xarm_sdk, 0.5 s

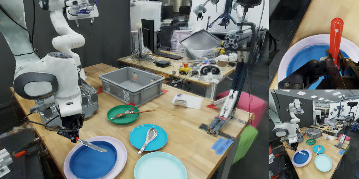R 319 35 89, -5 8 -100, 81 58 0, 14. Camera 238 -531 540, 50 75 -43, 81 -58 -5
arm.set_servo_cartesian([318.9, 35.3, 89.4, 179.8, -5.3, 125.5])
arm.set_gripper_position(136)

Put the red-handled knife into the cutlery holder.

arm.set_servo_cartesian([347.8, 128.0, 185.7, 179.0, -17.2, 118.3])
arm.set_gripper_position(0)
